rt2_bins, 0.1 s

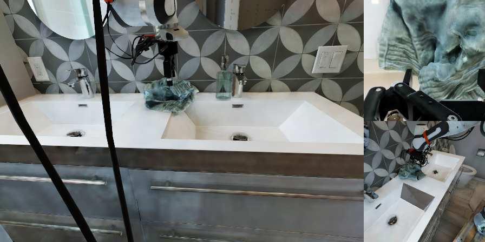R 680 63 100, 17 5 -98, 94 31 18, 88. Camera 14 -273 272, 82 37 -44, 39 -92 -4

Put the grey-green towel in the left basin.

0 129 128 124 128 128 128 0
